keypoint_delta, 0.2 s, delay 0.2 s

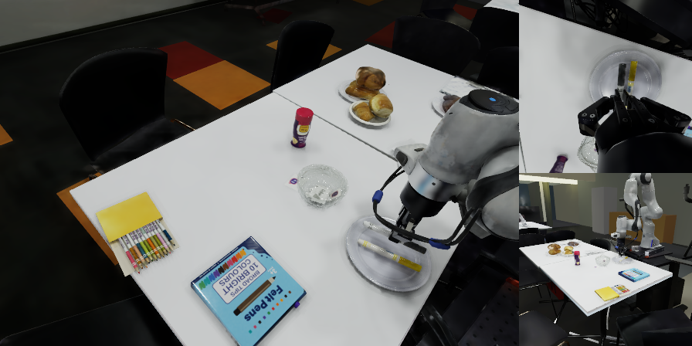R 345 549 370, 1 100 0, -50 0 -87, 14. Camera 597, 5 71 70, 100 -7 0

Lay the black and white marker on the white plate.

R500520503493500487507500511
